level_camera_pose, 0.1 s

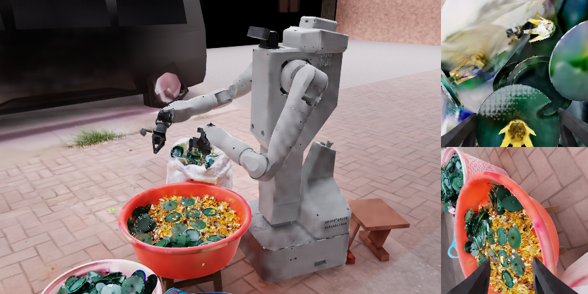R -339 711 1897, -18 69 -70, -9 70 71, 39. L -141 776 2047, -42 73 53, 90 32 28, 76. Camera 1078, 0 34 94, 100 0 0
R415678724482569430491570571039 L465694762458573553590532528076

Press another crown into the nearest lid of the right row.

R415678724482569430491570571040 L466696763458573553591531529036
